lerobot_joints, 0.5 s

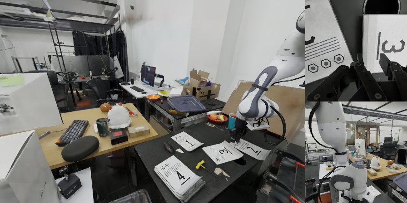R joints -45 47 7 -129 -7 175 -11, 401 -261 78, 5 9 -100, 40 91 10, 35. Camera 241 588 615, 72 -60 -36, -64 -77 0
{"j1.pos": -44.9, "j2.pos": 46.7, "j3.pos": 7.4, "j4.pos": -129.4, "j5.pos": -6.7, "j6.pos": 175.2, "j7.pos": -11.1, "grip.pos": 40}

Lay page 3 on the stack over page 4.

{"j1.pos": -42.7, "j2.pos": 53.7, "j3.pos": 5.7, "j4.pos": -124.6, "j5.pos": -6.7, "j6.pos": 177.6, "j7.pos": -10.6, "grip.pos": 41}
